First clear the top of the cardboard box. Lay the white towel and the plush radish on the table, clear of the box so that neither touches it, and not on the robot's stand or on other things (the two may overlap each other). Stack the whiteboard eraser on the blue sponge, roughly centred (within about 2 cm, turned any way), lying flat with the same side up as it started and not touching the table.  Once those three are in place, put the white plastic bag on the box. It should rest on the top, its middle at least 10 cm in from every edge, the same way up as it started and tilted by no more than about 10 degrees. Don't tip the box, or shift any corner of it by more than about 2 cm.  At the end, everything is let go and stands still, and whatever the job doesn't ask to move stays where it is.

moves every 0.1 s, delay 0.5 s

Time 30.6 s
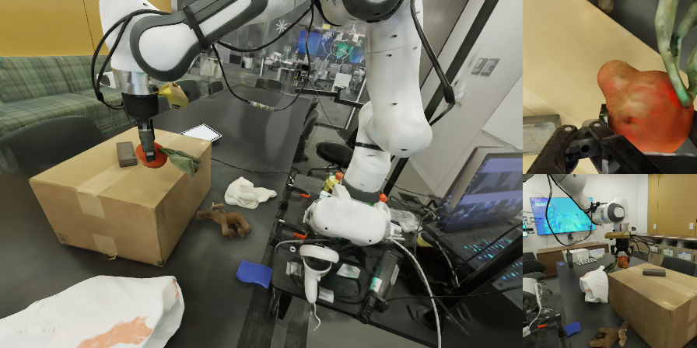C532 R431579385503600501539500408071e540467392

R537510535499519504490
R537511534499519504490
R536511533499519504490
R536512533499520504490
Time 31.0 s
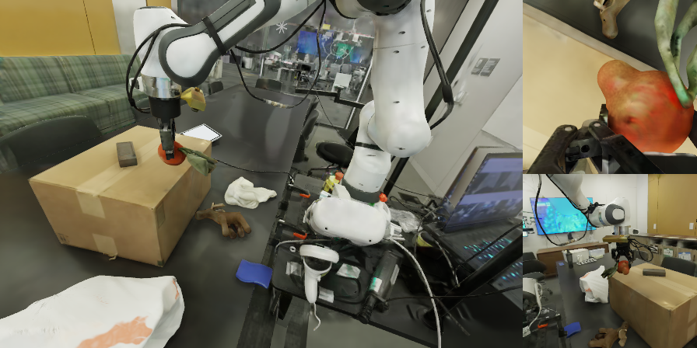C532 R441582396504600501524501403071e546463394

R535513533499520503490
R535513533499520503490
R534514533499519504490
R533514533499519504490
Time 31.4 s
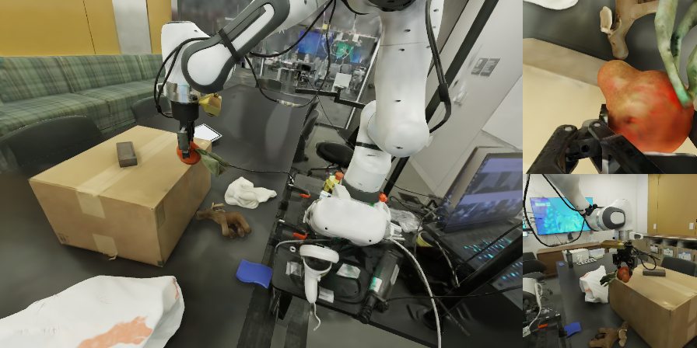C532 R450586407503600501508501400071e551461396

R533514533499519504490
R533514532499520504490
R532515532500520504490
R532515532500520504490
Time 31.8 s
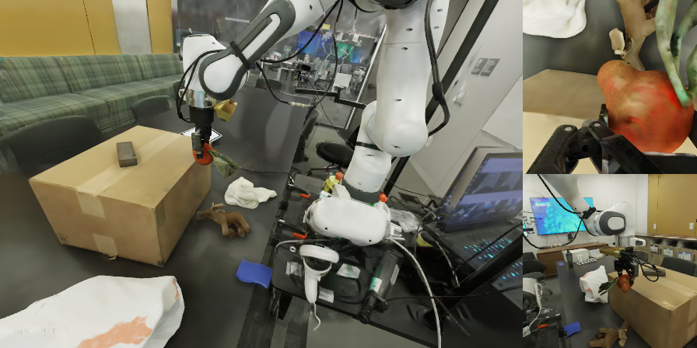C532 R460591418504600501492501400071e554459398

R532516532500520503490
R531516532500520503490
R530517532500519503490
R530518533500519504490
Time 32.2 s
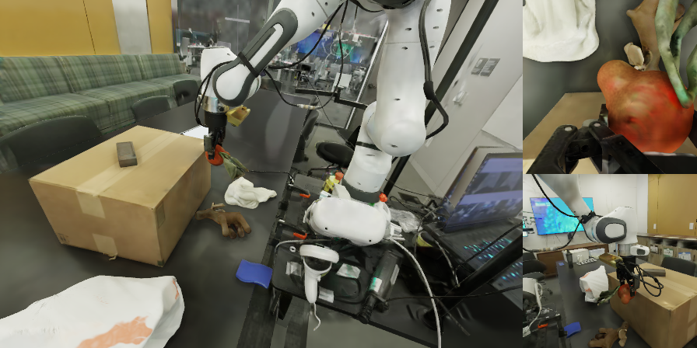C532 R469597428503600500476501403071e556459401

R529521533500519504490
R529522534500520503490
R529524534500520503490
R528525534501520502490
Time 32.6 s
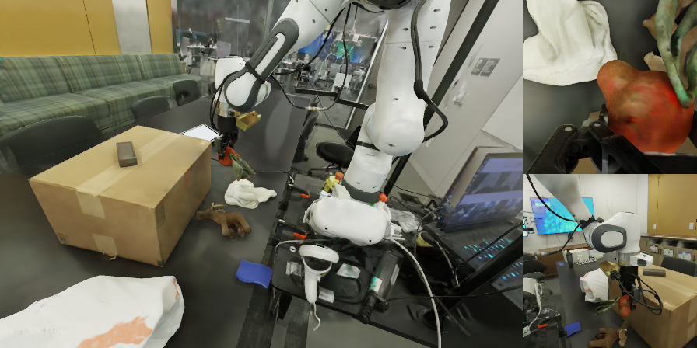C532 R477601437503600500462501408071e556459403

R527525534501519502490
R527525534501519502490
R527525535501520502490
R528526536501520502490
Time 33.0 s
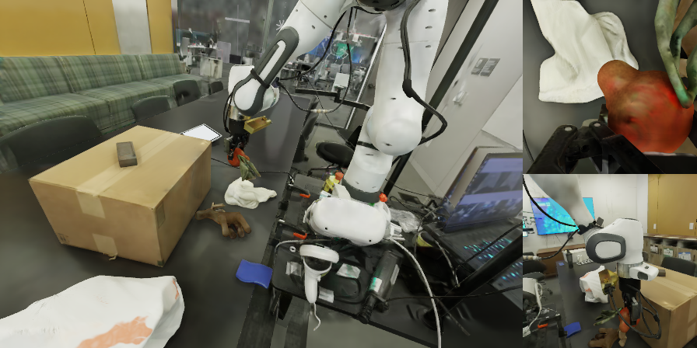C532 R487607448502600499446500416071e556459407

R528526536502520502490
R528527536502519502490
R528527536502519502490
R527527537502518502490
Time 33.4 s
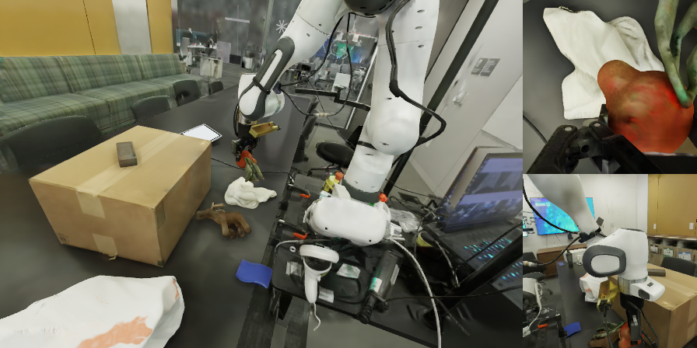C532 R495614458502600499433501426071e553462411

R526527538502517502490
R525527539502516502490
R524529538501512502490
R524530537501508502490
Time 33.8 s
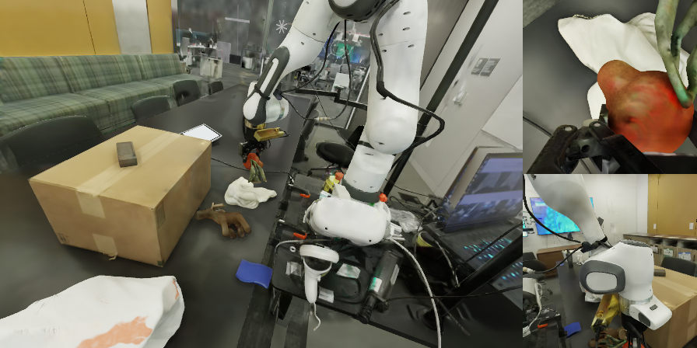C532 R504621468502600498421501438071e551465417

R523531537501505502490
R521535534501503502490
R518539531502502502490
R515540527502502502490
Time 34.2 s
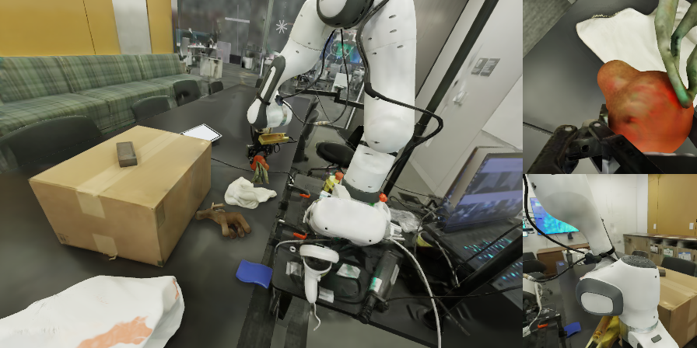C532 R512628478502600499413501451071e549470424

R508542519502502502490
R503540512501502502490
R499537508501501502490
R497531506502501503490
